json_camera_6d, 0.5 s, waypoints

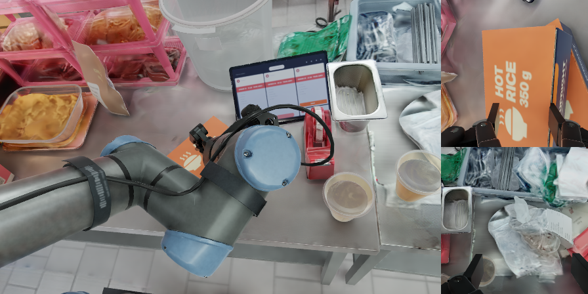R 423 -142 298, 27 2 96, 96 0 -27, 87. L -25 20 651, -26 3 97, 64 76 15, 50. Camera 689, -21 -51 -84
{"right": {"position": [0.423, -0.142, 0.298], "rotation": [0.006, -1.000, 0.021, 0.962, 0.000, -0.272], "gripper": 0.087}, "left": {"position": [-0.025, 0.020, 0.651], "rotation": [0.725, -0.654, 0.213, 0.637, 0.756, 0.151], "gripper": 0.050}}

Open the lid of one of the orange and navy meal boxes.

{"right": {"position": [0.423, -0.142, 0.298], "rotation": [0.006, -1.000, 0.021, 0.962, 0.000, -0.272], "gripper": 0.087}, "left": {"position": [-0.038, 0.000, 0.633], "rotation": [0.726, -0.653, 0.215, 0.641, 0.756, 0.132], "gripper": 0.050}}
